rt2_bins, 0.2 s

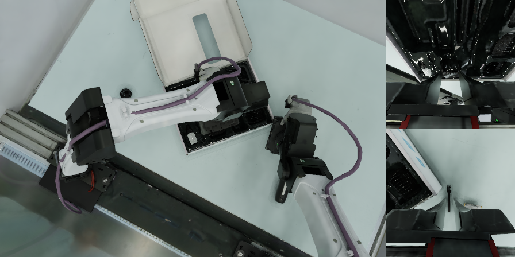R 347 -170 18, 53 13 -84, 27 -96 2, 21. L 285 9 73, 9 13 -99, 71 -71 -2, 46. Camera 148 3 757, 14 8 -99, 46 -89 0

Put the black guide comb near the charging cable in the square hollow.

0 128 128 128 128 128 128 191 128 128 128 128 128 128 155
